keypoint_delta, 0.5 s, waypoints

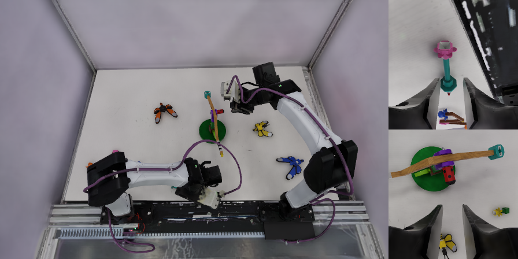R 125 751 504, -69 68 25, 7 -28 96, 27. L -70 923 233, -4 100 0, -40 -1 -92, 29. Camera 968, -3 88 48, 100 3 0

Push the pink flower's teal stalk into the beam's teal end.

R500500500500501495500498504 L505525503502501498505500506
